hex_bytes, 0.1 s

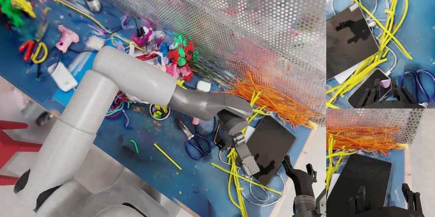R 478 728 -20, 31 55 77, 93 1 -38, 72. L 242 746 35, 26 93 -28, -90 12 -43, 21. Camera 846, 0 97 24, 100 0 0

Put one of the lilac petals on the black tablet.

8008008008008008000008537C68488147EC631DAB
